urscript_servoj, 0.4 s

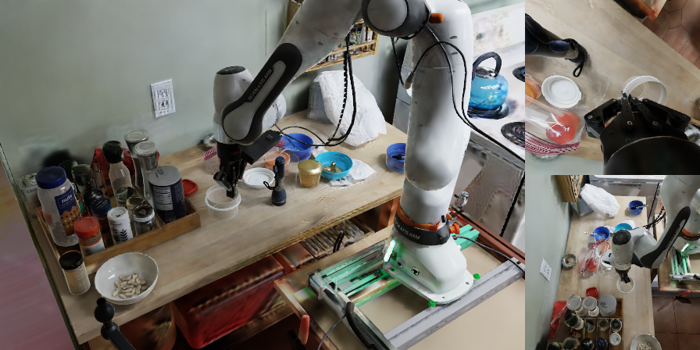R joints 32 10 5 -140 9 149 1, 384 300 73, -6 8 -100, -46 88 10, 4. Camera -549 781 915, 68 -42 -60, -53 -85 0
servoj([0.5513, 0.1669, 0.0849, -2.4388, 0.1556, 2.6054, 0.0103])
rq_move(243)

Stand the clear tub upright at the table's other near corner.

servoj([0.5949, 0.1003, 0.1278, -2.5435, 0.1405, 2.6542, 0.0000])
rq_move(254)
